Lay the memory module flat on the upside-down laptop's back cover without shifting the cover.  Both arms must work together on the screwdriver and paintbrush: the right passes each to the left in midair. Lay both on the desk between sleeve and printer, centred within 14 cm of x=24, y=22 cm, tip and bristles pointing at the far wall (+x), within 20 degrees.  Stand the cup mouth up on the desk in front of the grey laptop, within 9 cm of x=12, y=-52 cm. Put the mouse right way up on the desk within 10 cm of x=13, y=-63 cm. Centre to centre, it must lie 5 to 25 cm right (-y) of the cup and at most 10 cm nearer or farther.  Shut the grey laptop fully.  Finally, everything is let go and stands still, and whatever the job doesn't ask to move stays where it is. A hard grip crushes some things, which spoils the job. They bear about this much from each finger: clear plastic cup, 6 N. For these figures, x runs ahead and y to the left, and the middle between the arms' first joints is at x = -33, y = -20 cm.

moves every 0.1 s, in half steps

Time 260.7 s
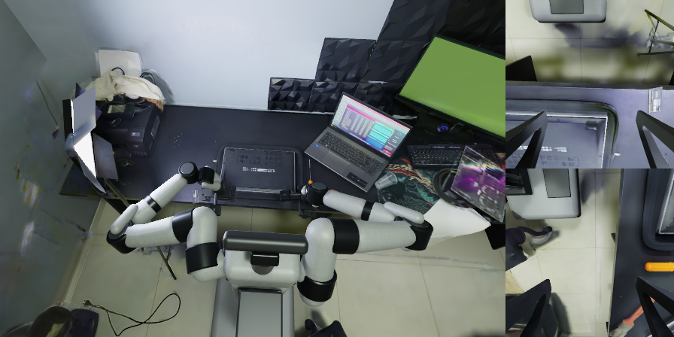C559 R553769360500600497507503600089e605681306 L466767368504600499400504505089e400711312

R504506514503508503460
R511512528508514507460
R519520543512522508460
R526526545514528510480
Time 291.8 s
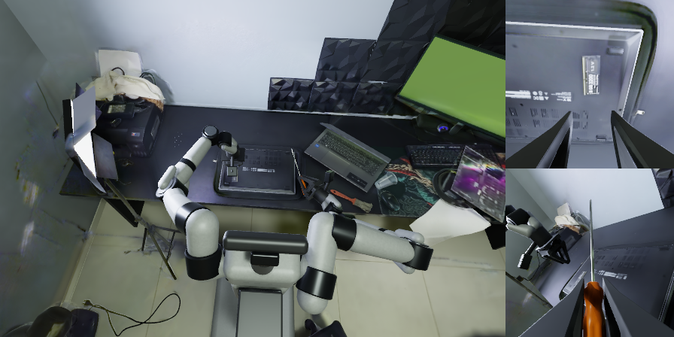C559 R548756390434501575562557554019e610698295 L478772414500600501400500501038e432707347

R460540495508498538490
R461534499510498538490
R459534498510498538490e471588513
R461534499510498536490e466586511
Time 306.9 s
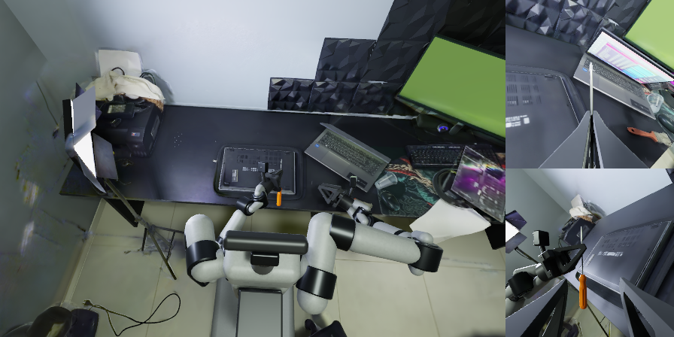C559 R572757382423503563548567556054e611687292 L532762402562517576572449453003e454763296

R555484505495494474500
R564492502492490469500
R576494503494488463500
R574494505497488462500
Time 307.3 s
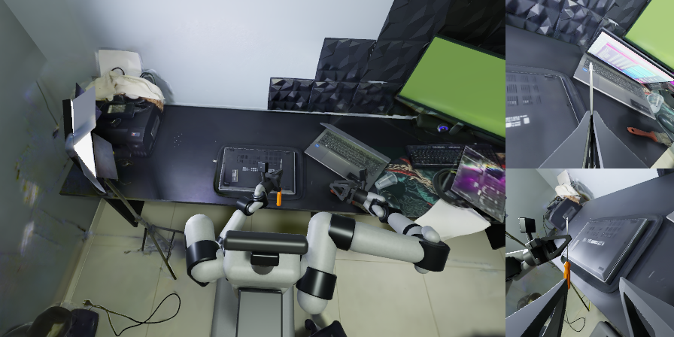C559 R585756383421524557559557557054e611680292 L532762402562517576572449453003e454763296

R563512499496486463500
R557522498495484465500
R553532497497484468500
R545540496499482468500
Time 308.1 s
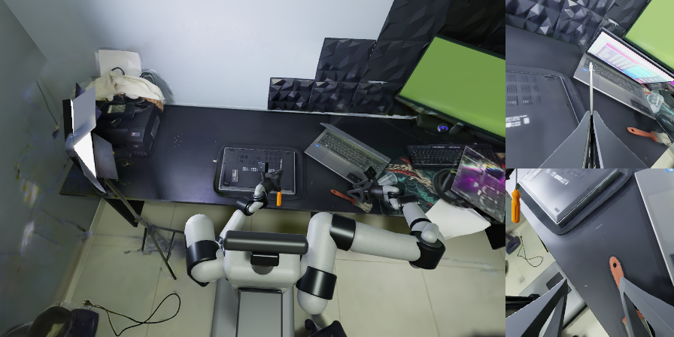C559 R607771382432563539565526572054e612686295 L532762402562517576572449453003e454763296

R535560494500482471500
R537560494500480471500
R535558494500480471500
R528550496501484475500
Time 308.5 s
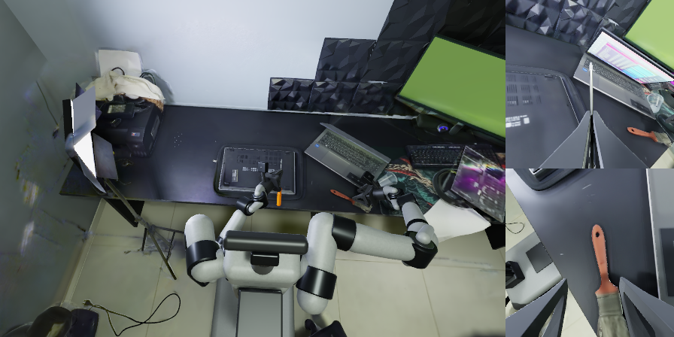C559 R616782381444577530559513580054e612694297 L532762402562517576572449453003e454763296

R517538499501488484500
R515530500502490486500
R515526500502490486500
R513524499501492488500
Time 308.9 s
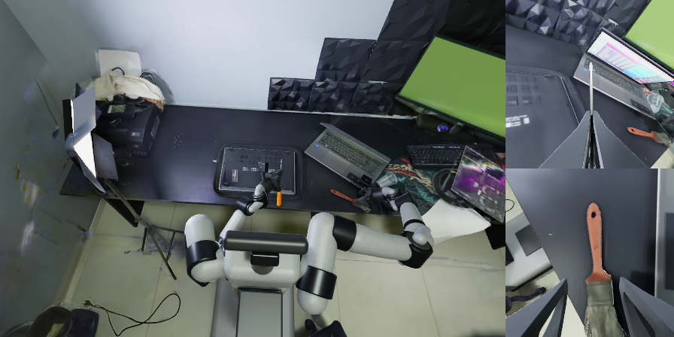C559 R620787380451583526555507584054e611698298 L532762402562517576572449453003e454763296

R510522501503494490500
R504514501503496497500
R502512501501498496500
R504512499501496496500
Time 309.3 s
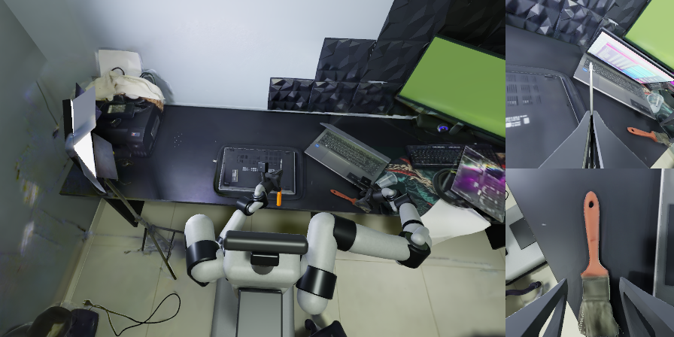C559 R622790380453585525553504585054e611700299 L532762402562517576572449453003e454763296

R504510501502496494500
R504512501501496496500
R502512501501496496500
R502512501501496496500
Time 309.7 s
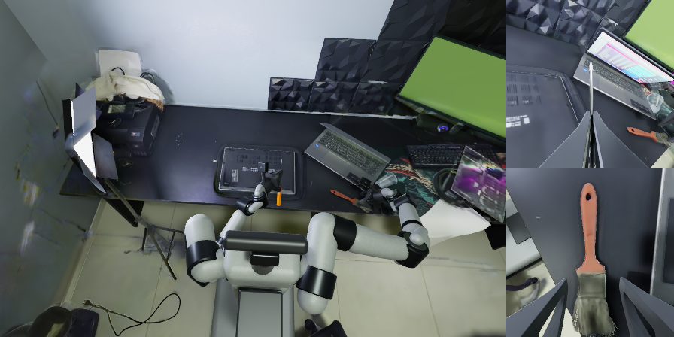C559 R624791380456586525551502586054e611701299 L532762402562517576572449453003e454763296

R501510498
R498506499
R496504499
R496502501
R498502501
R498502501
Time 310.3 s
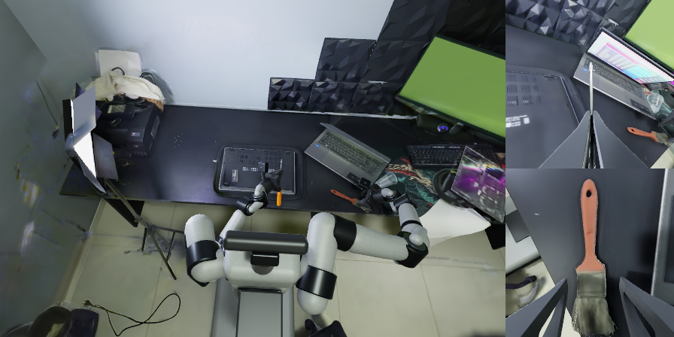C559 R624792380456587524551501586054e611701299 L532762402562517576572449453003e454763296

hold
hold
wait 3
L493504504498500501498e497500503
L472512517494498507498e493498510
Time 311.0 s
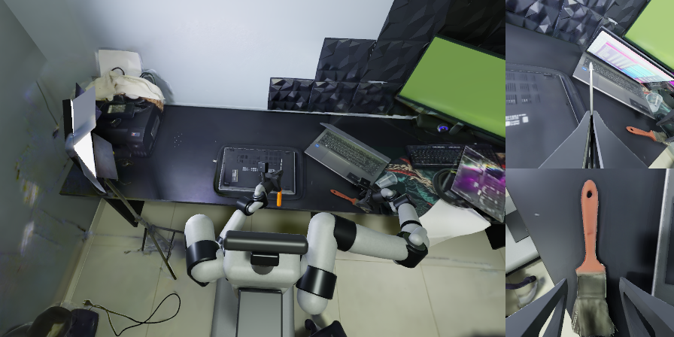C559 R624792380456587524550501586054e611702299 L532763402563519576572448454003e454762296

L442522535490496514498e486496519
L410524551486492519498e478494527
L387518553483492522498e472490533
L373506551481492522498e467488536
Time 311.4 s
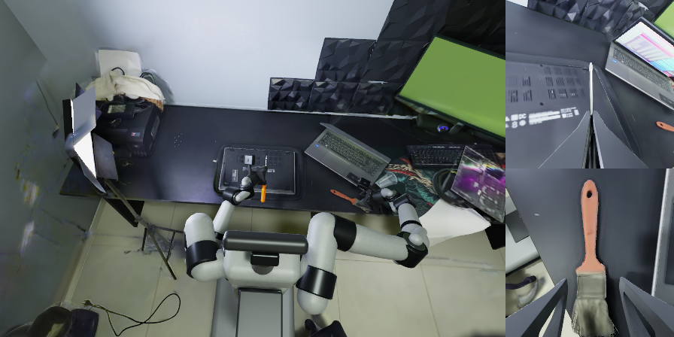C559 R624792380456587524550501586054e611702299 L512769412556536575580452463003e450761301

L362492545483492524498e464484539
L356478535483492524498e462482539
L357462525486492521498e462478537
L367452514488494519498e465478536
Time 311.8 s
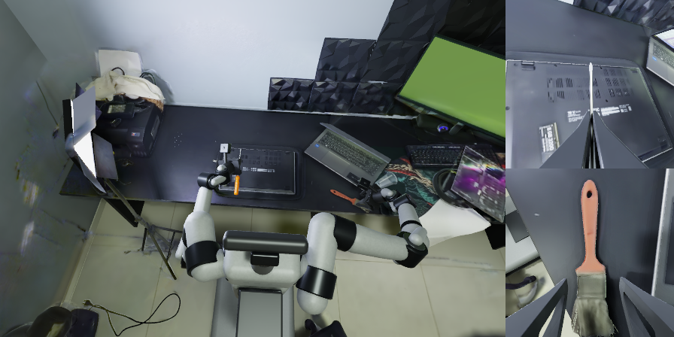C559 R624792380456587524550501586054e611702299 L482765418545553572588461474003e443758308

L381446501488496519498e468476532
L398444493491498518498e471478529
L415446490496498515498e475480522
L439460489497500512498e481484515
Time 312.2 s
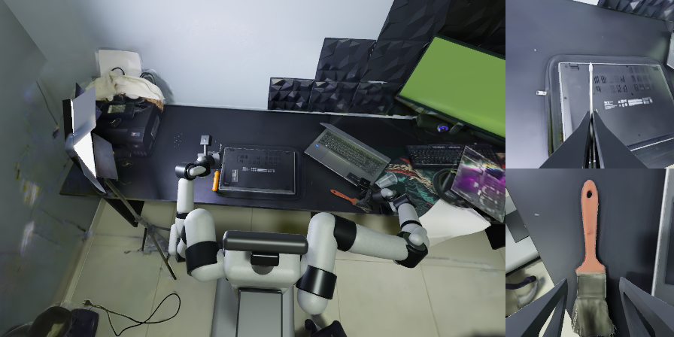C559 R624792380456587524550501586054e611702299 L462755417537562569592469478003e438754313

L465476490498500508498e489490509
L487488496e494496505
L496494499
hold
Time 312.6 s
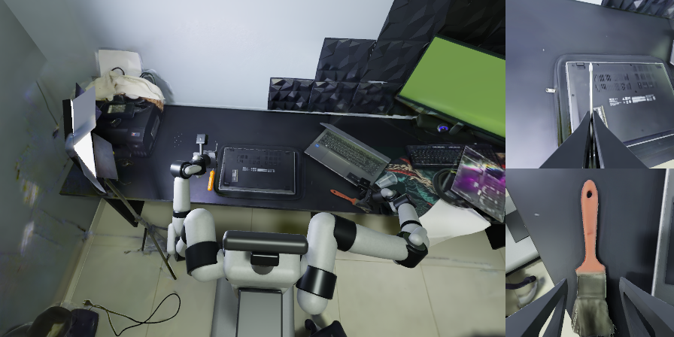C559 R624792380456587524550501586054e611702299 L459753416537563568593470478003e436753314

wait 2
L497502503e499498504
L494510515498498501498e496494507
L490524528494498498498e491488516
L483538543492496498498e487482523
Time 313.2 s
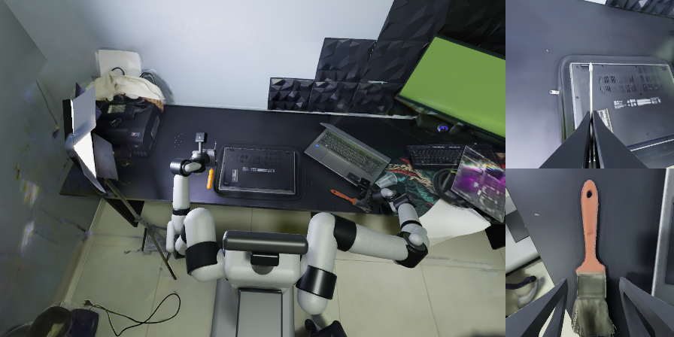C559 R624792380456587524550501586054e611702299 L457756420535565568593470480003e435751317

L477552552491496502498e484476527
L469560556489494503498e482470532
L459566557488494505498e479466536
L449572554489494509498e479462536
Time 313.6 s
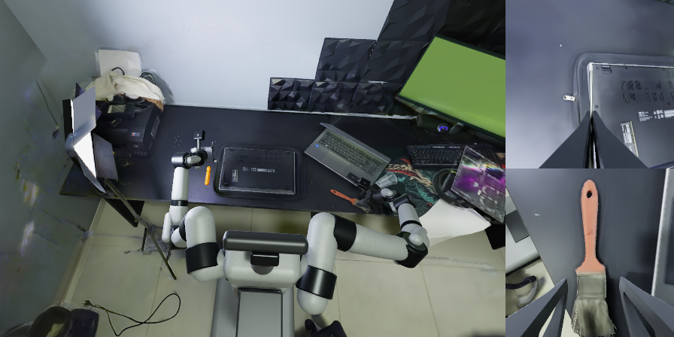C559 R624792380456587524550501586054e611702299 L451769431531571563595471487003e432745323

L438576549490494514498e479458536
L426576539489494516498e479456536
L414572529488496519498e480454534
L407564521489496522498e482454532
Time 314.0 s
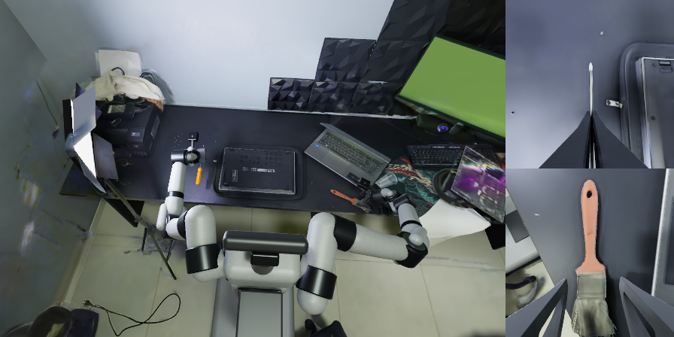C559 R624792380456587524550501586054e611702299 L436786437519580557598482492003e428737329

L405554512490498520498e483456529
L406546502490498520498e485458523
L409536497492498521498e486462519
L423526494493500517498e490468514
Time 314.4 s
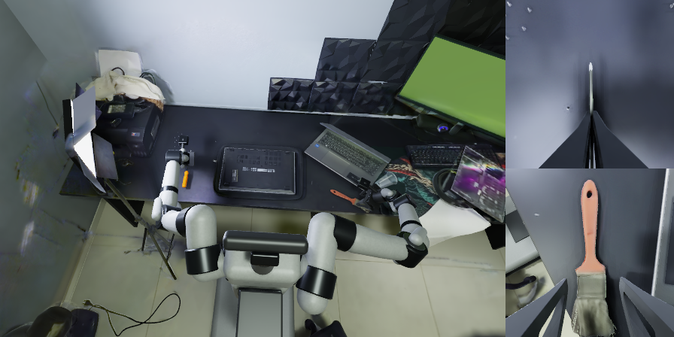C559 R624792380456587524550501586054e611702299 L418796437507585551600495494003e426729334

L440516493495500511498e493476510
L462508495498500508498e494486505
L486502498e498494501
hold
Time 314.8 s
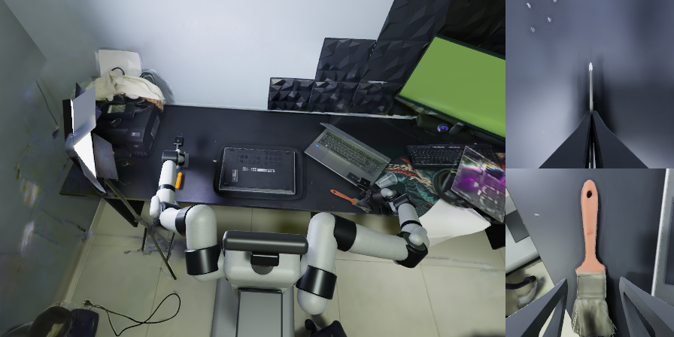C559 R624792380456587524550501586054e611702299 L412797436503587550600500494003e425727335

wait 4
R501504498
R501508498
R498508499
R498508499
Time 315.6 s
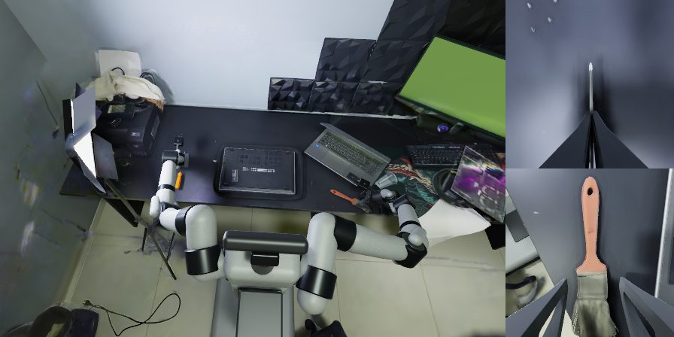C559 R624793380456587524550501586054e610703299 L412797436503586550600500494003e424727335

R500508500
R500506500
R498506499
R500506500
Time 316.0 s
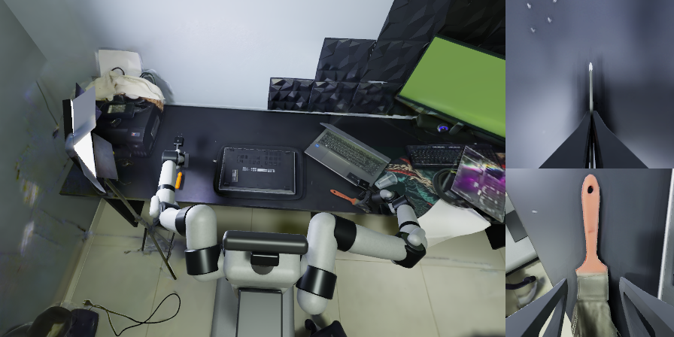C559 R624795380456587524550501586054e610704300 L412797436503586550600500494003e424727335

R500506500501502498500
R500506500
R498508499
R499508498
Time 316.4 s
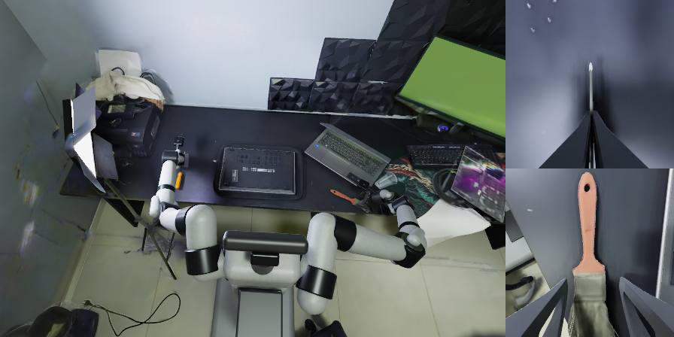C559 R624795381457587526551500586054e610704300 L412797436503586550600500494003e424727335

R497510497
R501512496
R501508496
R499508498
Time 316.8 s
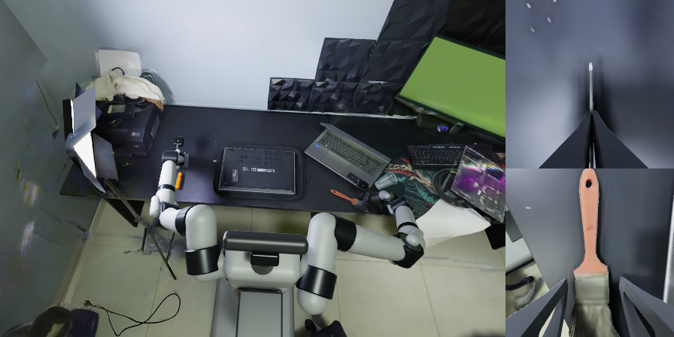C559 R624797380457587525551500586054e610705300 L412797436503586550600500494003e424727335

R498508499 L500502500
R500506500
R501508498 L499502498
R501508498 L497504495
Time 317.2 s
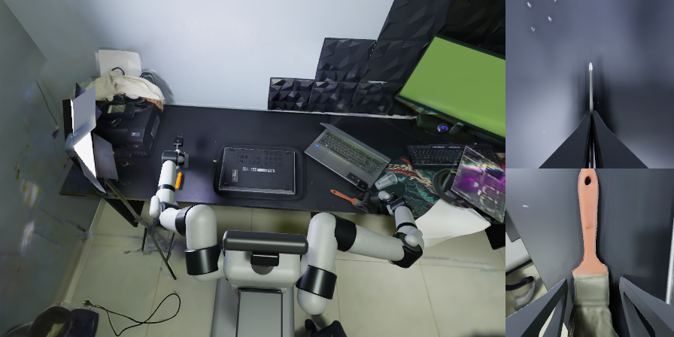C559 R624799380457587525551500586054e610706300 L411797436503587550600500494003e424727335

R498506499 L497502497
R498506499 L497506495
R500508500 L499504498
R499506498
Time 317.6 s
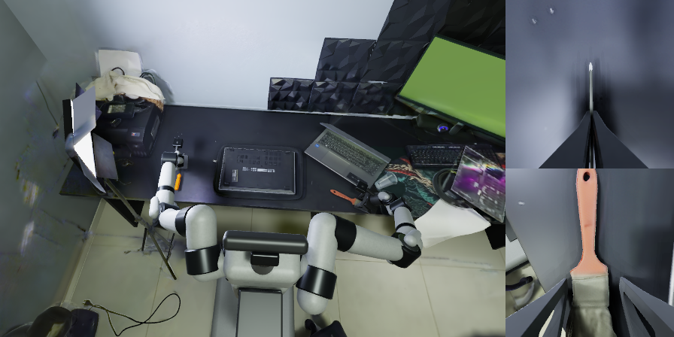C559 R624800380458587526552500586054e609708301 L411799435503587549600500495003e424727334

R496504499 L501502498
R494504498 L501504498
R500500500 L500500500
L500500500
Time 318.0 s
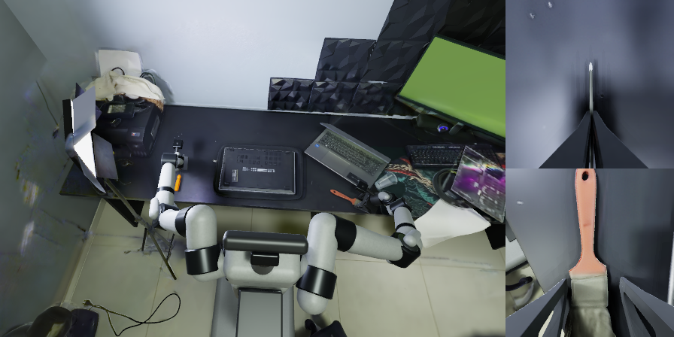C559 R624800381458587526552500586055e609708301 L410800434503587549600500494003e424728334

R498498499
hold
L501500504
L502502507
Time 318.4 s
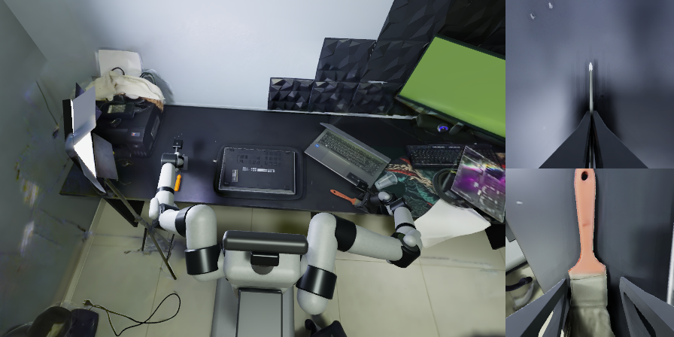C559 R624800381458587526552500586055e609708301 L410800434503587550600500494003e424728334

L503508503
L502510501
L506512502
L506514502
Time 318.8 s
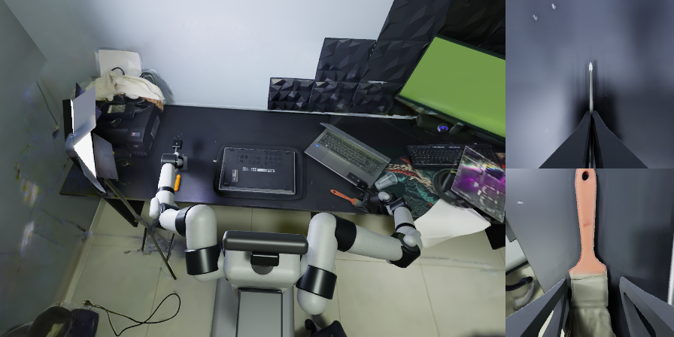C559 R624800380458587526552500586055e609708301 L410800435502586551600500494003e424727334

L506514500
L500500500
L500500500
hold
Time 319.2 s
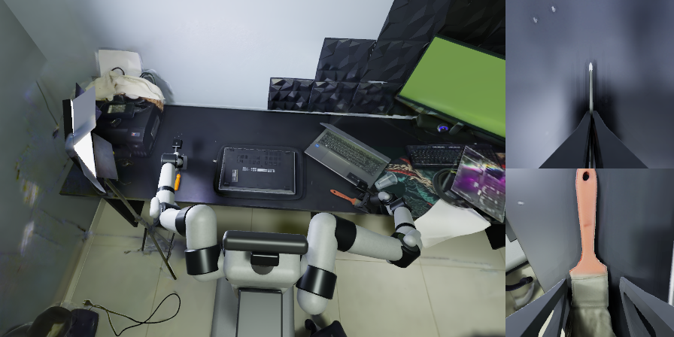C559 R624800380457587525551500586055e609708301 L410800436503586551600500494003e425727335

L501504498
R502500501501502498460 L501506496
R502500499501502498460 L501504498
R502502499500500500460 L501504498
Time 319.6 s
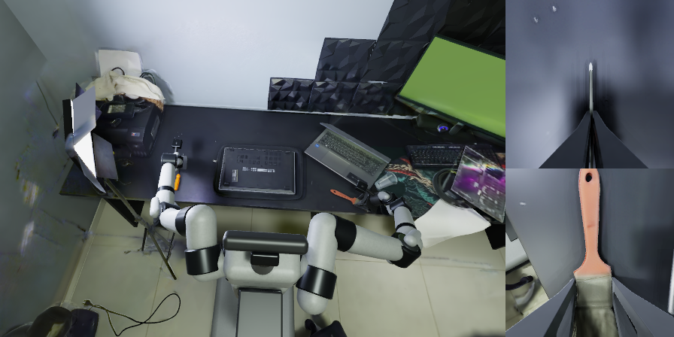C559 R624799380458587525551500586036e609707301 L409800436503586551600500494003e425727335

R502502499500502500465 L501504498
R502502499501502498465
R500502500502500501465
hold
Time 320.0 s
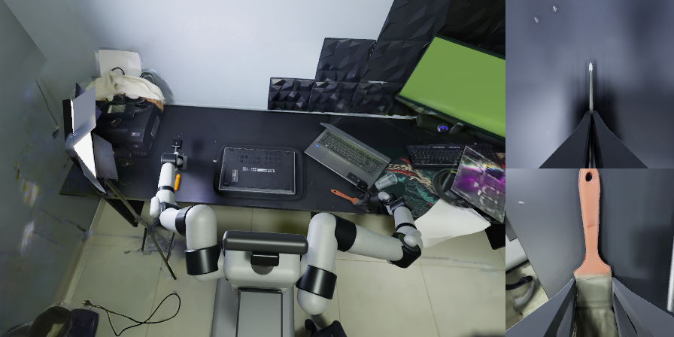C559 R624799380458587525551500586036e609707300 L409800436503586551600500494003e425727335

hold
hold
hold
L502498501502500501540
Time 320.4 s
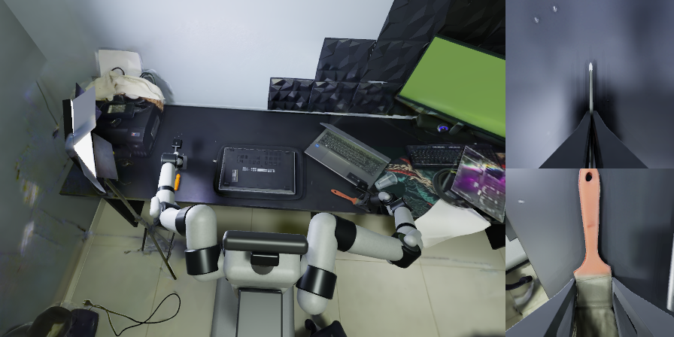C559 R624799380458587526551500586036e609707300 L409800436503586551600500494008e425727335

L502496501502500501540
L501496498500500500537
L502490499500500500517
L505472497501500498505
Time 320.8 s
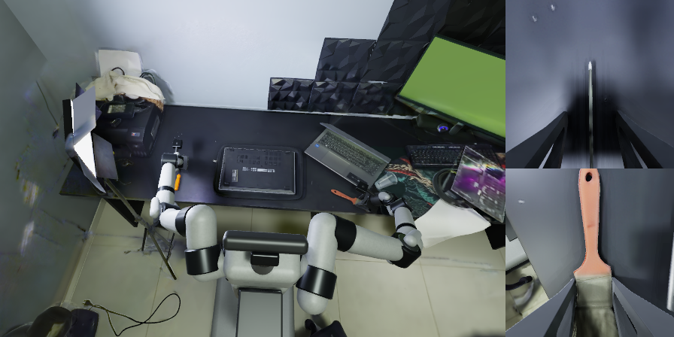C559 R624799380458587526551499586036e609707300 L411800435504586550600499494049e424727334

L504454499
L501448498
L507448498
L503468497
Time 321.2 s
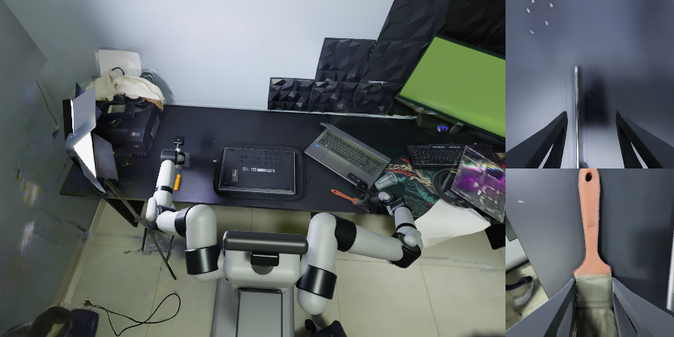C559 R624799380458587526551499586036e609707300 L414792435505586550600499493049e422727332

L494488498
L488496497
L490494499
L489492501
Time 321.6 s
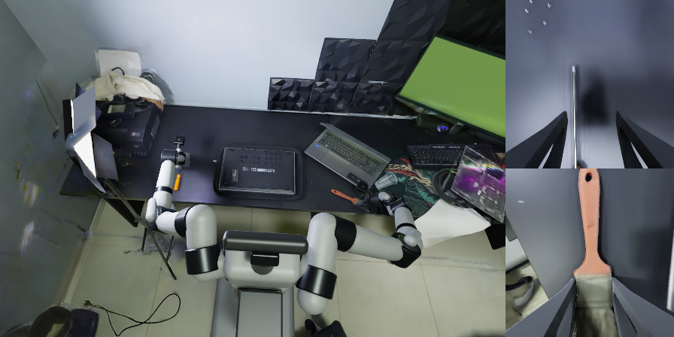C559 R624800380458587526551499586036e609708300 L414792434504587550600499493049e421728331

L489492501
L494492500
L498494501
hold
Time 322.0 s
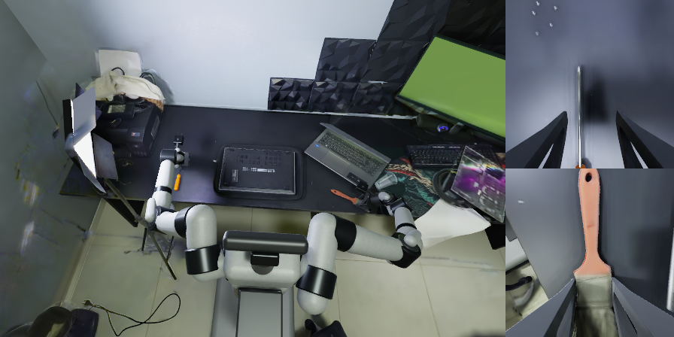C559 R624800380458587526551499586036e609707300 L413791434503586550600500494049e421727331

hold
hold
R495478503
R491458504
R469434514499494498490
